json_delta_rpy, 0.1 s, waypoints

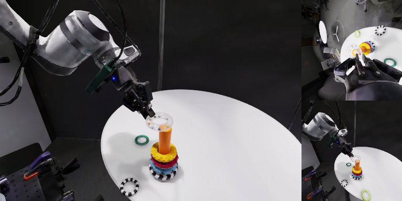R 473 -175 227, 17 -65 -74, -16 72 -67, 22. Camera 193 -486 503, 60 64 -48, 73 -68 0

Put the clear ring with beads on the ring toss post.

{"arm": {"position": {"x": 8.0, "y": -7.2, "z": 0.7}, "rotation": {"roll": -0.1, "pitch": 1.1, "yaw": 1.9}, "grip": 0.00}}
